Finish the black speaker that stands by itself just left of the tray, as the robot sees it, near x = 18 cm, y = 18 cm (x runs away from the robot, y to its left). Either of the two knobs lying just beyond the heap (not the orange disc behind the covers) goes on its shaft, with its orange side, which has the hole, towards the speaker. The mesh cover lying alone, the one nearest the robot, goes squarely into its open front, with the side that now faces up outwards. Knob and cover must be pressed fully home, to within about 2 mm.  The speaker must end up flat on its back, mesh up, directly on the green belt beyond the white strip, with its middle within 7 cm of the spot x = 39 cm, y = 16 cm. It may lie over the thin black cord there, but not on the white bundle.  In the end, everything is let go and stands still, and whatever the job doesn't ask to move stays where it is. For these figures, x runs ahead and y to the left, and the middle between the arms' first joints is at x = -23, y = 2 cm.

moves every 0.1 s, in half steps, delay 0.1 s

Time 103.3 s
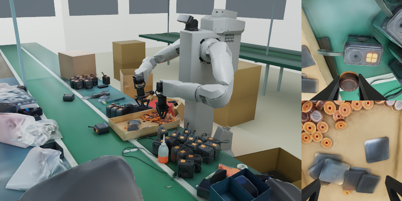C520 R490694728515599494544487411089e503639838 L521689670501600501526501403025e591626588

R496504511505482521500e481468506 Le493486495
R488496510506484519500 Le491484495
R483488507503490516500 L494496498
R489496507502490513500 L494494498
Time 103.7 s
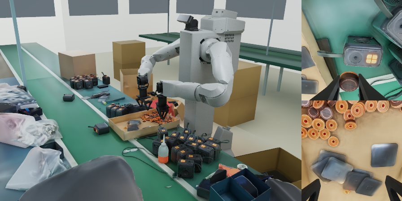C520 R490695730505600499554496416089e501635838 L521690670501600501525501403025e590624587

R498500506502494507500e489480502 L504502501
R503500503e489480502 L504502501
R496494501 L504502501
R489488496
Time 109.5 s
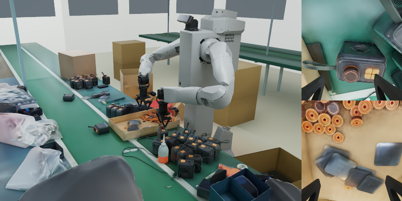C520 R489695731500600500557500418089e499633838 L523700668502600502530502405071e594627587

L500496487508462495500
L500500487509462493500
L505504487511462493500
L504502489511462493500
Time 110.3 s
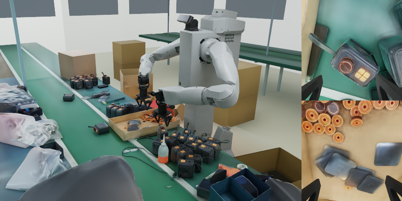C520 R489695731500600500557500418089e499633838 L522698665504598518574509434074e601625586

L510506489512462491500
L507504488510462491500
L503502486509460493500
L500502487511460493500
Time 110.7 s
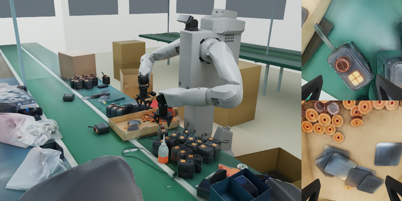C520 R489695731500600500557500418089e499633838 L523698663503596527590509457074e607625585

L505502487510462491500
L507504486510462491500
L503502486509462493500
L505502487509462493500
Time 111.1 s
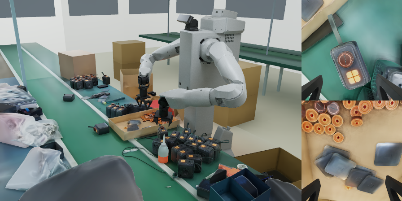C520 R489695731500600500557500418089e499633838 L523698661499594535598507484074e612624584

L505504487509462493500
L507504488512462491500
L506504489509470493500
L506504489504476495500
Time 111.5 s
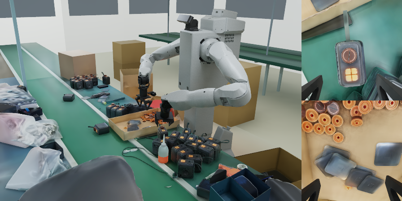C520 R489695731500600500557500418089e499633838 L523698660494591541599502511074e617622584

L504502495501488496500
Le508508503
Le505508504
hold
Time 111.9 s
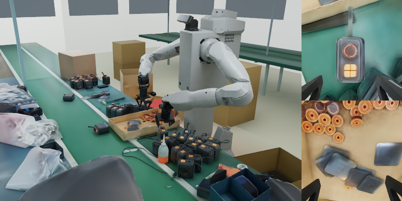C520 R489695731500600500557500418089e499633838 L523698658492591541598500519074e619622584

L507504505
hold
hold
hold
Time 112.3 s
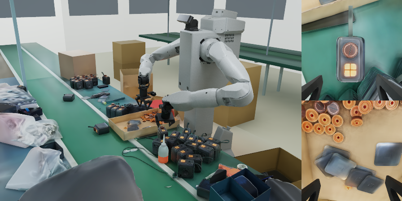C520 R489695731500600500557500418089e499633838 L523699658492591541598500519074e619623584

L498512506
L498522512
L497540520500498500500
L499556527
L501558528
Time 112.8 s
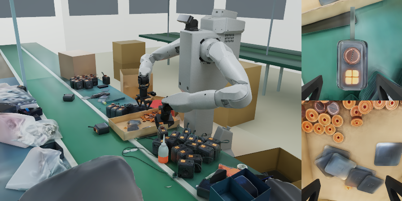C520 R489695731500600500557500418089e499633838 L522703660491591541598500520074e618626585

L499552527
L496534518
L495520509
L499508504499500502469
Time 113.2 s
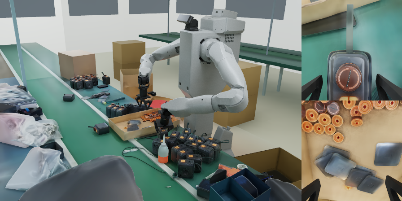C520 R489695731500600500557500418089e499633838 L522712665492591542598499520074e615631588

L498504499499498502469
L501502498500498500482
L501502498500500500490
L501502496500500500490
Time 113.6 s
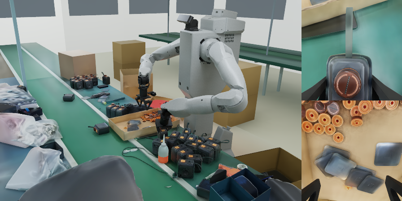C520 R489695731500600500557500418089e499633838 L522712666491590542598500520054e615632588

L501502498500500500490
L501496498
L499488497
L482484508500498500490
L465484515500494500490
L458488521
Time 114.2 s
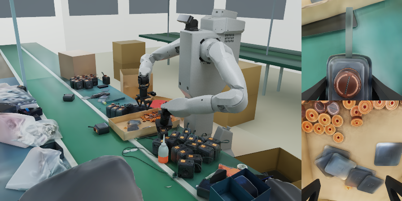C520 R489695731500600500557500418089e499633838 L522712665492591541598499521054e614633589

L453490525501496503490
L458492521
L465492515501498504490
L476492513e488516510
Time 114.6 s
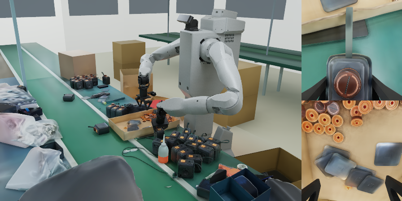C520 R489695731500600500557500418089e499633838 L515712669491591540597498524054e609637591

L482496508
L485504507502498501490
L488508510
L490504509
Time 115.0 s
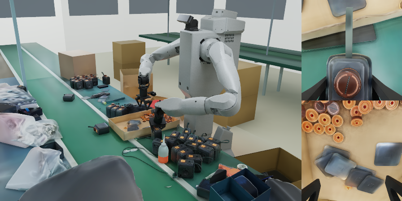C520 R489695731500600500557500418089e499633838 L511712670490591540597500526054e607639592

L491506507
L491508507
L489506507
L491506507
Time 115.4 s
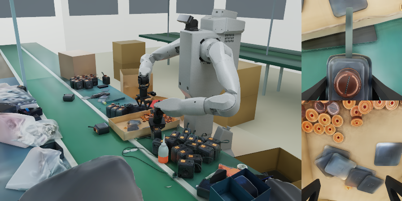C520 R489695731500600500557500418089e499633838 L511712670491591541596498526054e606639593

L491504507
L492504505
L492504505
L491504507
L492504505
L492504505
L492504505
L492504505
L492504505
L492504505
L492504505
L492504505499500504520
L492504505499500504520
L495504507501500503514
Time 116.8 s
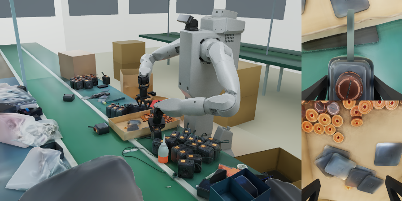C520 R489695731500600500557500418089e499633838 L510713670489591540596500526064e606640593

hold
hold
hold
hold
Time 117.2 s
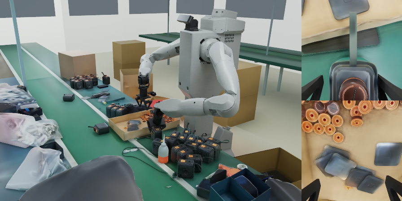C520 R489695731500600500557500418089e499633838 L510714671489591541597500526072e606640593

L502478490
L505458481
L507444475
L501442468
L502462482494506504519
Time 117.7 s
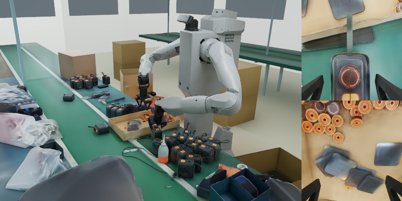C520 R489695731500600500557500418089e499633838 L511707668490590541597499526072e608637591

L506484494490512505519
L506492500484522509511
L510490508481530510500
L508486507481532512500
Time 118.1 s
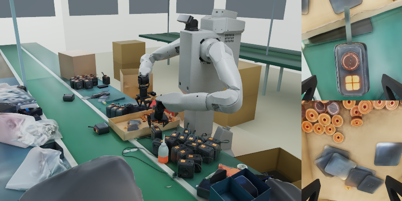C520 R489695731500600500557500418089e499633838 L513703666490593534599505515090e607633589

L502482505480530514500
L502482505479530516500
L505482504480532514500
L509486505479532512500
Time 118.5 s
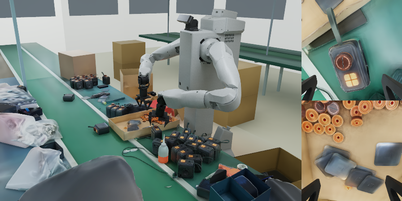C520 R489695731500600500557500418089e499633838 L514701666487597522599515492090e605630588

L507486505478530513500
L504484506480530514500
L508484507480532514500
L507486505480532514500
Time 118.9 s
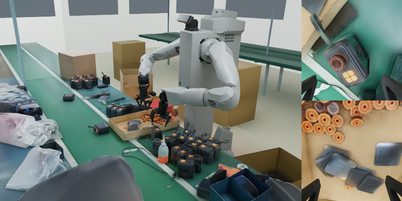C520 R489695731500600500557500418089e499633838 L516699667482598510592520468090e603628587

L507484505480530514500e500500500
L509488505479530512500e501504503
L514494509479532512500
L517500512481532512500
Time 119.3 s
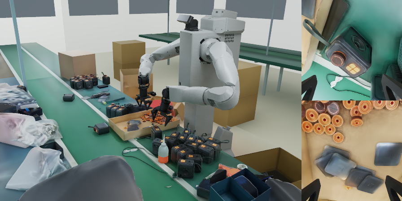C520 R489695731500600500557500418089e499633838 L517697667473596499581522445090e602628587

L521504514481530512500
L517504511479530512500
L518502509479530512500
L516502510481530512500
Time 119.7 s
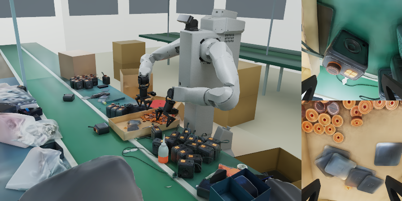C520 R489695731500600500557500418089e499633838 L521698669465593492564518426090e603628587

L516502510481532512500
L518504509479532512500e523516506
L517504511479530512500e529522508
L523510513479530512500
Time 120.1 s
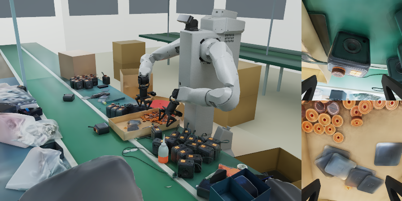C520 R489695731500600500557500418089e499633838 L522698670453587487544511411090e605629587

L531516513480530508500
L512518507488520504500
L494518498494510504500e524522511
L489520496497506503500e525528513
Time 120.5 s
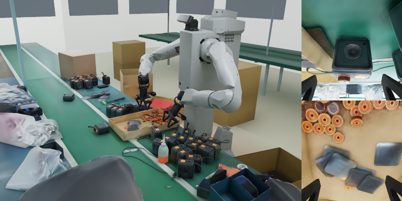C520 R489695731500600500557500418089e499633838 L527701672446583486528502404090e609632588

L496522499e521524512
L511528504
L503520503
L491512501
